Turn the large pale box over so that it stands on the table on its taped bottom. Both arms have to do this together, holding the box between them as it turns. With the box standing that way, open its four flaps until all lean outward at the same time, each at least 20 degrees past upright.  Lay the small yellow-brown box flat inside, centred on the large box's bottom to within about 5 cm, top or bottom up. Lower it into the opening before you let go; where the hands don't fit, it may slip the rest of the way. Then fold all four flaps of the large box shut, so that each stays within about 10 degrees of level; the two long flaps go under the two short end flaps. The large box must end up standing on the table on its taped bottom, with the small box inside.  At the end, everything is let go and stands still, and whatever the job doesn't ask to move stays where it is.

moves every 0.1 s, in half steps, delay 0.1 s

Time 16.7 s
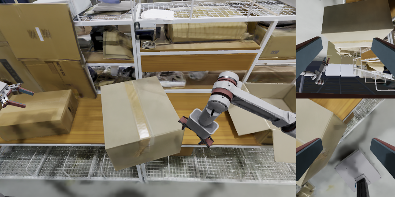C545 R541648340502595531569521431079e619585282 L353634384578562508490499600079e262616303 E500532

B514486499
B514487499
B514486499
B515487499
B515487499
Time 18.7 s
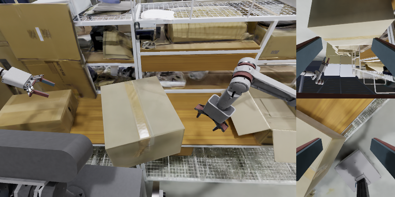C545 R561648356503595531569521431079e638585297 L373634402578562507491499600079e281616321 E500532

B515487499
B514487499
B514487499
B514487499
B514487499
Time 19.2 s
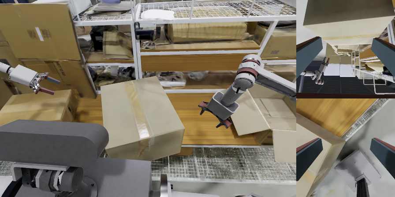C545 R566648360503595531569521431079e643585301 L378634406578562507491499600079e286616326 E500532

B515487499
B515486499
B515486499
B514486499
B514487499
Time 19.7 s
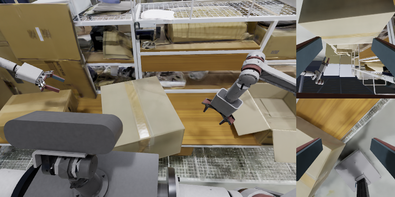C545 R570648364503595531569521430079e647585305 L383634411578562507491499600079e290616330 E500532

B514487498
B514487499
B515487499
B515487499
B515487499
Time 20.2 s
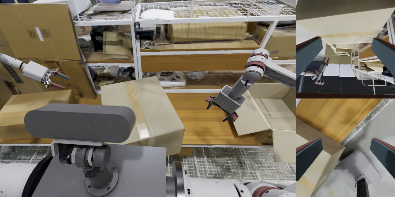C545 R575648368503595531568521430079e652585308 L388634415578562507492499600079e295616335 E500532

B515486499
B514486499
B514486499
B514487499
B514487498
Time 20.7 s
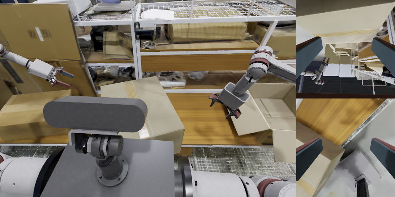C545 R580648372503595531568521430079e657585312 L393634419578562507492499600079e300616339 E500532

B515487498
B515487499
B515487499
B515487499
B514486499
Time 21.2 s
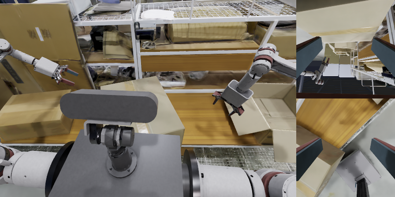C545 R585648376503595531568521430079e661585316 L398634424578562507492499600079e305616344 E500532

B514486499
B514486499
B514487499
B515487499
B515487499
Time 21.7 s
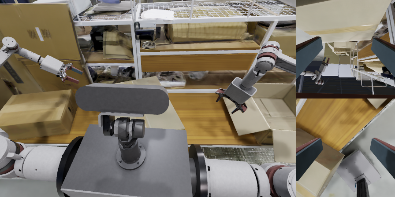C545 R590648379503595531568521430079e666585320 L403634428578562506492499600079e310616348 E500532

B515487499
B514487499
B514487498
B514487498
B511490499
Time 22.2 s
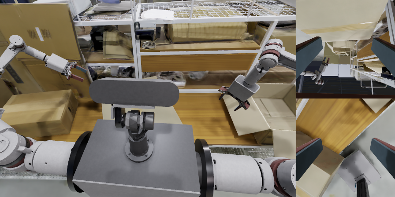C545 R595648383503595531568521430079e671585323 L408634432578562506493499600079e314616353 E500532

B507493500
B504496500
hold
hold
hold
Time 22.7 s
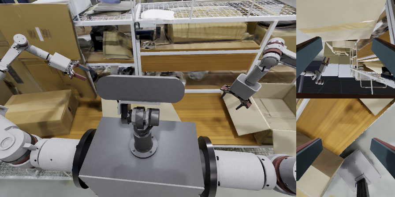C545 R597648385503595531568521430079e673585325 L410634434578562506493499600079e317616355 E500533

hold
E500576
E500576
E500532
hold
hold
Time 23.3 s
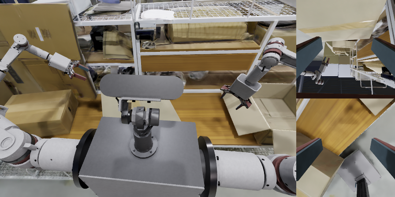C545 R597648385503595531568521430079e673585325 L410634434578562506493499600079e317616355 E500547

hold
R490506497497502506493 L499508508498500500491
R481514492491506513493 L500516516498500502491
R479516490489506515494 L500520520500502502493
R479516492492506517500 L500520520
R489510495495504509500e505494485 L501512510
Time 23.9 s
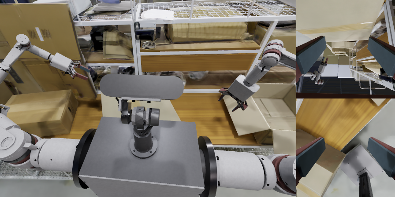C545 R593651383495596527564523427072e674587325 L409636438578562506493500600070e318617357 E500547

R489510493495504509492e503490486 L501512510500500502493
R481512492493506513492 L500516518500500504493
R481516490491508515495 L500520520498500502494
R481516490489506515500 L500520520
R489508495495504509500 L499512512
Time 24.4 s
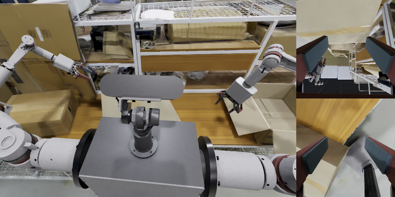C545 R588654381485597521557525422064e675588322 L409641442577564506493500600063e319617360 E500547

R489510495495504511492 L501512510500502502492
R481514492491506515492e507500485 L500516516500502504492
R481516490489508515494e505498485 L502520520500500502494
R481514492491506515500 L500520520500500502500
R489510495495504509500 L499512510
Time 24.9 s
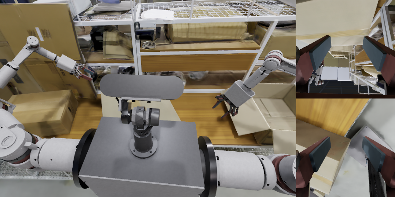C545 R584658379474596515550526417056e677590319 L409645446576565505493500600055e322617363 E500547

R489510493495504509492 L501510512500502500492
R481512492493504513492 L500516518500502502492
R481516492491506515495 L500520520500500502495
R479516490489506515500 L502520518
R489510493493504509500e501496492 L501512510
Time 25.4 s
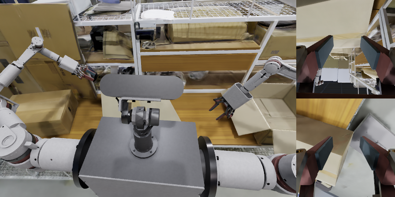C545 R579661377464593510543526413049e678593317 L409649450575566505494500600048e324617366 E500547

R489510495495504509492e503494490 L499512512498500502492
R485516491493506513492 L500518518500502504492
R481516490491506515495 L502520520500502502494
R481516490489506515500 L502518518
R487510495493504509500 L499512510
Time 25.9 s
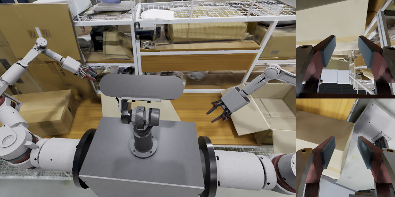C545 R575664375454588506535525410041e679595315 L409654455574567504495500600040e327618370 E500547

R489512493495504509492 L499512512500500502492
R481514492493506515492 L500516518500500504492
R481516490489506515495 L502520518500502504495
R481516490489506515500e503502492 L502520520
R489510493495504509500e501494494 L501512512
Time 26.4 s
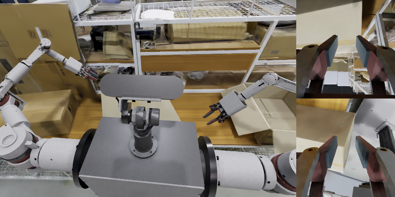C545 R570668373443582502528522407033e681598313 L409658459573568504495499600032e329618373 E500547

R489510493495504509493 L499512510498500500492
R481512492493506513493 L500516516500500502492
R481518490489506515495 L500520520500502502494
R479516490489506515500 L500520520
R489510491495504509500 L501512512
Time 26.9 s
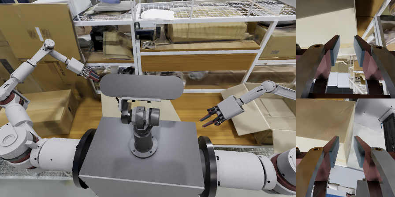C545 R565671372434575500521519404027e681600312 L409662463572569503496500600025e333618377 E500547

R489510493495502509492 L501510510500500502492
R481514494491506513492 L500516516500500504492
R481516490489506515494 L502520520500500502495
R481516488491506515500 L502520520500502502500
R489512493495504509500e500498498 L501512510
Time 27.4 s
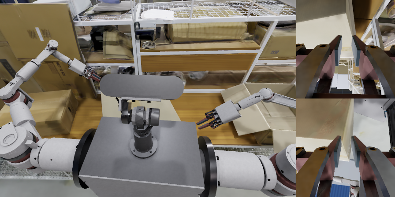C545 R561674370426567499515514402019e682604311 L409666467571570503496500600017e337619380 E500547

R489510493493504509492e500498502 L501510512498500502492
R481512494491506515492 L500516518500500502492
R479516490492506517500 L502520520500500502495
R481518488489506515500 L500520518
R489512493493504509500 L501512512
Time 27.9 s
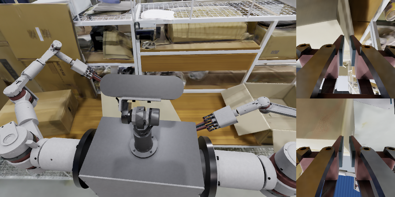C545 R556677368418557498509509401010e682606311 L409671472570572502497500600009e341619384 E500547

R487512493495502507500 L501514510
R481514492493504511500 L499518514500502502500
R479516490491506513500 L500522516
R487512491495504509500 L503514512
R487514493497502506500 L503516510
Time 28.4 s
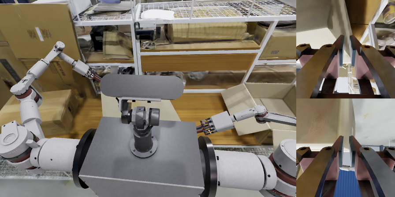C545 R552681366413549499504504400010e682611311 L409675475569572502497500600009e346620388 E500547

R483516494495502509500 L501522512
R481518492495504509500 L501526510500500502500
R485514493496502504500 L503516506
R487514493496500502491 L503516506500502502491
R483518494498502502491 L503524506500502500491
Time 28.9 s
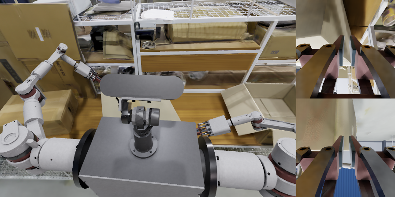C545 R549685365410544499501501400006e682615313 L409680478568573502498500600006e349622390 E500547

R483520494498502502500 L504528504
R489514495 L500518504
R489512495 L502516502
R488516497e496524504 L502520502
R487516495e496526504 L502522502
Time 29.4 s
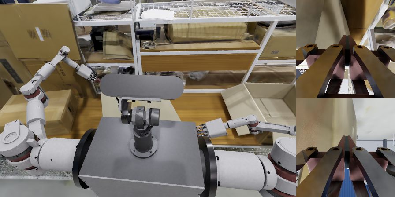C545 R545690364410543500500500400000e681618316 L410686479568573501498500600000e352625391 E500547

R487512495 L502518502
R489512495 L502516502
R490510497 L502516502
R492508499 L502512500
R494508499 L502510500
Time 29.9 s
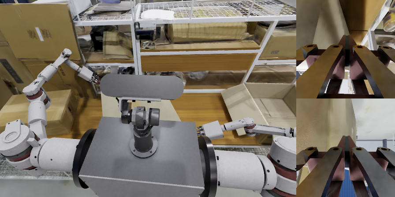C545 R542693364410543500500499400000e680622318 L410690479568573501498500600000e354627392 E500547

R494508497 L500510502
R494506497 L500510502
R494506499 L502510500
R494506499 L502508500
R496506498 L500506500
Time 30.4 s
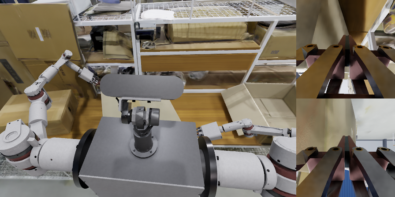C545 R540694363410543500500499400000e680624319 L410693479568573501498500600000e355628392 E500547

R496504498e500514498 L502506500
R496504498e500514498 L502506500
R498504500 L500506500
R498504498 L500504500
R496502498 L500504500
